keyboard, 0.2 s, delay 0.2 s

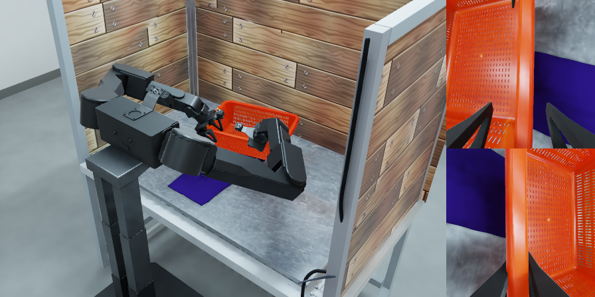R 122 1055 1572, -23 78 58, 37 -48 79, 14. L -23 1044 1629, 59 81 -2, -37 25 -89, 64. Camera 1208, 0 56 83, 100 0 0

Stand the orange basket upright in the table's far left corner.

R> x14 L> w1
